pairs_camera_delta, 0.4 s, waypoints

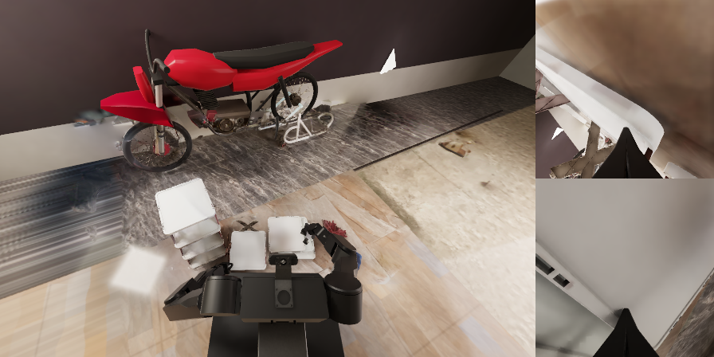R 245 388 1450, -52 34 79, -73 -66 -19, 0. L -238 571 1332, 55 6 84, -81 28 51, 0. Camera 1420, 2 -64 -77

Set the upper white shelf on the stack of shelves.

R: position x=+3 y=+0 z=+0 rotation rx=+0.0 ry=+0.6 rz=-0.6 | L: position x=-2 y=+4 z=+0 rotation rx=-1.2 ry=-0.2 rz=+0.5 grip=+1
